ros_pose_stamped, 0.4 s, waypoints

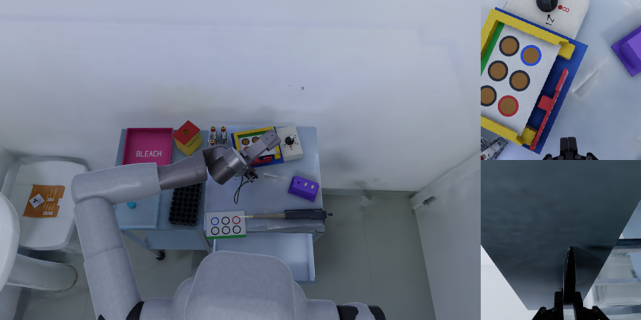R 79 -73 -92, 82 58 -2, -2 -1 -100, 11. L 446 -30 104, 30 -29 -91, -79 -61 -6, 0. Camera 30 -1 1134, 40 1 -92, 2 -100 0
right_pose: {position: {x: 0.0793, y: -0.0728, z: -0.0921}, orientation: {x: -0.632, y: 0.330, z: -0.320, w: 0.623}}
right_gripper: {position: 0.0107}
left_pose: {position: {x: 0.4465, y: -0.0304, z: 0.1043}, orientation: {x: 0.874, y: -0.437, z: 0.203, w: 0.067}}
left_gripper: {position: 0.0000}

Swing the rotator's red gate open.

right_pose: {position: {x: 0.0795, y: -0.0729, z: -0.0921}, orientation: {x: -0.632, y: 0.330, z: -0.320, w: 0.623}}
right_gripper: {position: 0.0000}
left_pose: {position: {x: 0.4791, y: -0.0545, z: 0.1263}, orientation: {x: 0.897, y: -0.358, z: 0.247, w: 0.078}}
